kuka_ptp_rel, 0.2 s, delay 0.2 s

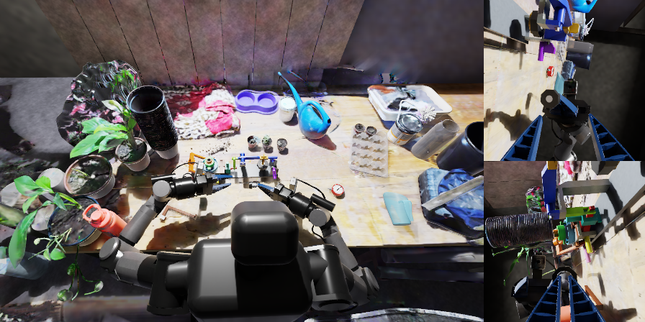R joints 4 -40 6 -123 -92 36 -53, 379 -73 137, 58 79 -17, -14 -11 -98, 8. L joints -21 55 -20 -104 129 47 69, 391 63 172, 27 -94 -19, 18 -15 97, 48. Camera -89 27 1154, 51 -2 -86, -3 -100 1

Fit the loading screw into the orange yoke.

R: PTP_REL {A1 -0.20, A2 0.76, A3 0.03, A4 0.71, A5 -1.12, A6 0.36, A7 -1.17}
R: GRIP(0.0)
L: PTP_REL {A1 0.12, A2 0.03, A3 0.03, A4 -0.16, A5 -0.04, A6 -0.14, A7 0.00}
L: GRIP(48.4)
